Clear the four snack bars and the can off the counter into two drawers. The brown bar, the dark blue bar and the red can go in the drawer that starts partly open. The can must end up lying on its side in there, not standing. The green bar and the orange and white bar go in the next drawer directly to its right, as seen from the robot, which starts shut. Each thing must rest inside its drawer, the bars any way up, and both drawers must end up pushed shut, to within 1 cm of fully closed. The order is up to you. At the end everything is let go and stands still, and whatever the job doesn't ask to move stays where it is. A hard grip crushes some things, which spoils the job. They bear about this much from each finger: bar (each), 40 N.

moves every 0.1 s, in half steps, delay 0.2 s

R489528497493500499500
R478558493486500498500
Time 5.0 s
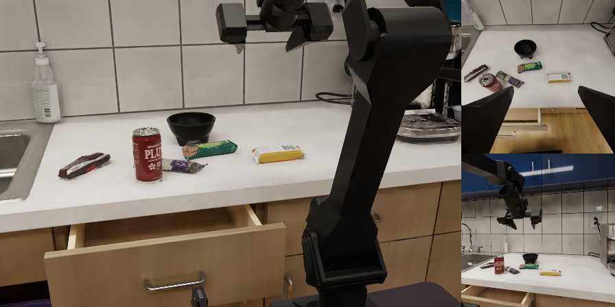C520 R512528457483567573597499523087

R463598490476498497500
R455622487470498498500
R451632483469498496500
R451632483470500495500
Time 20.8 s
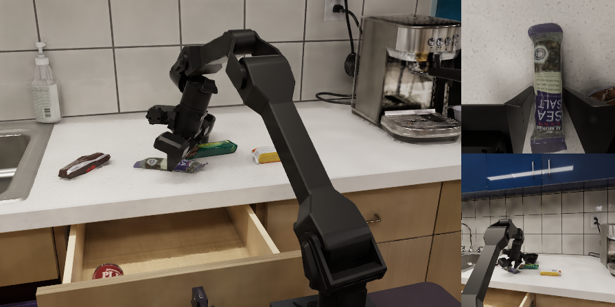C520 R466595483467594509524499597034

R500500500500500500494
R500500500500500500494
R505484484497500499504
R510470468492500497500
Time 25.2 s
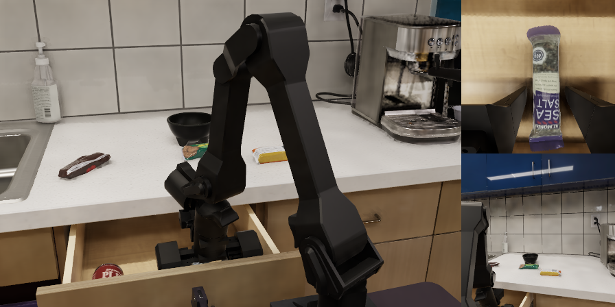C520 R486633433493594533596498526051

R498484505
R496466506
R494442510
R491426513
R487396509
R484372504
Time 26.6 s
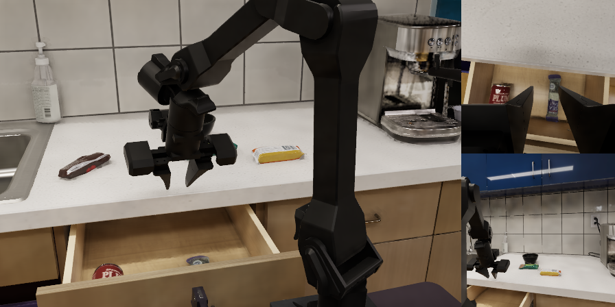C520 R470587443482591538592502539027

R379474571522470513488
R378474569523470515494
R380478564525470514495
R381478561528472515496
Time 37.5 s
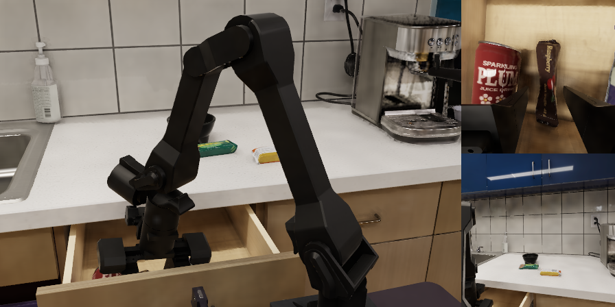C520 R461628421479596519592513537046

R501514502500500500488
R504508498499500498488
R501502497499500498488
R503504496499500498488
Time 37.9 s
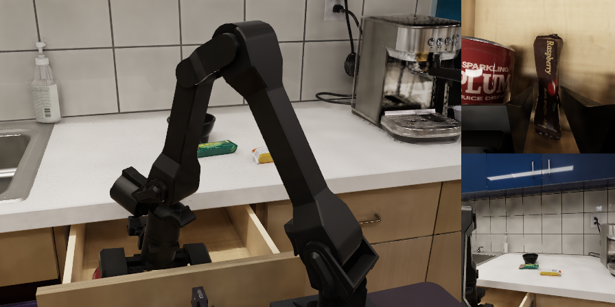C520 R461632422478596519592514536030

R501502497500500500494
R503502496499500498488
R503502496499500498494
R502502499500500500494
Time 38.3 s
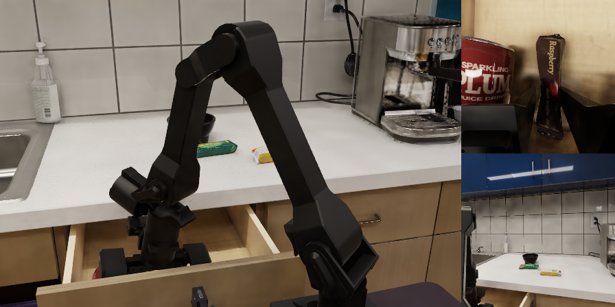C520 R461632422478596519592514536026

R502502499500500500494
R502500499500500500504
hold
R503482501
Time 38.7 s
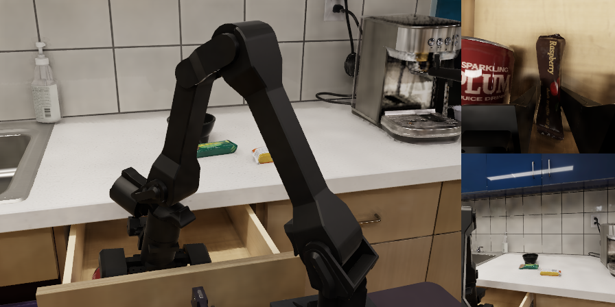C520 R461633422478596519592514536025

R504464503
R518464518500510500500
R533474535501518502500
R532498533501518502500
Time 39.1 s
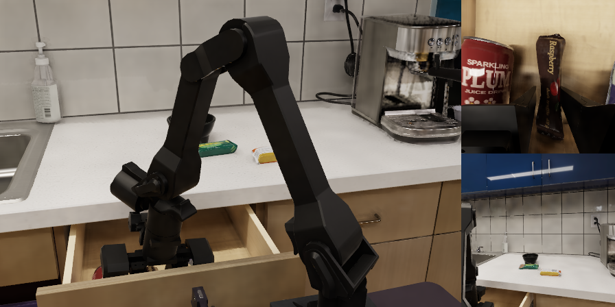C520 R463629422480596518593513535025

R525520523501514502500
R511526512501506502500
R503524505
R497514504500500500514
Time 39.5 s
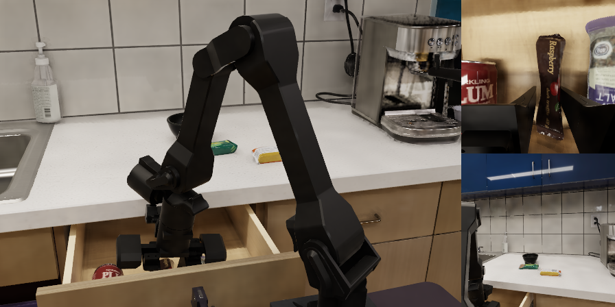C520 R468630426481596520596513526025

R497506504500500500514
R497500504501500502508
R497496504
hold
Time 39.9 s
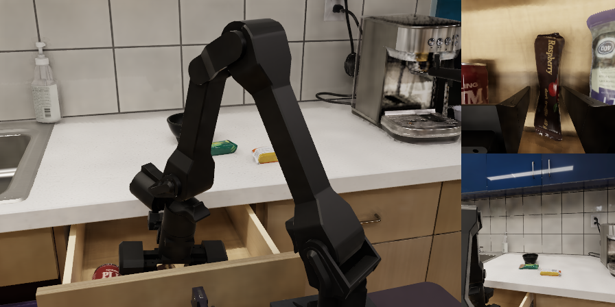C520 R469633427482596520596513525040

R497498504
R497498504
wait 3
R502484499
R502466499499500498500
R507458496496500497500
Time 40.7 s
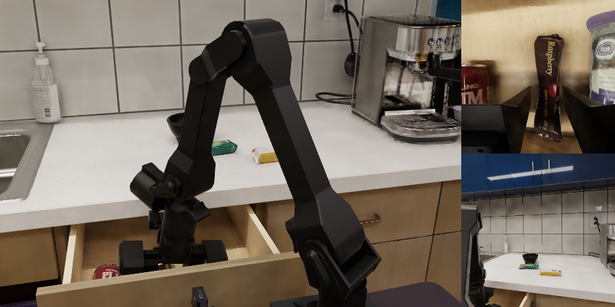C520 R468632427481596521596513525038

R507454496496500497500
R523434493494502492500
R537416488491504487500
R562412468485506479500
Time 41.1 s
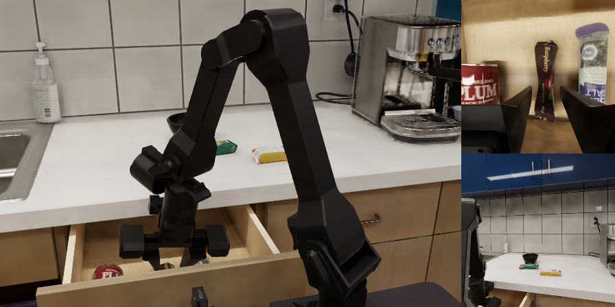C520 R470623427483597519596512524038

R581418452478506471500
R598434437484500477500
R605446428489492488500
R605472424499488498500
